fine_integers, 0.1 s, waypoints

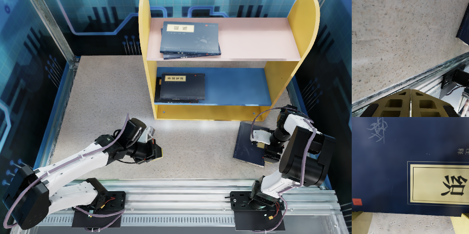R 206 -394 14, -4 0 -100, 95 -30 -4, 75. L 150 66 101, 7 -68 -73, 6 -73 68, 0. Camera -167 -3 945, 50 1 -86, 0 -100 -1
20645,-39352,1396,-25122,-18359,530,7491,14998,6629,10093,23933,1077,543,0

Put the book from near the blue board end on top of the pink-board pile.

23297,-37731,1179,-24178,-20153,90,7498,14998,6616,10052,23947,1148,537,22
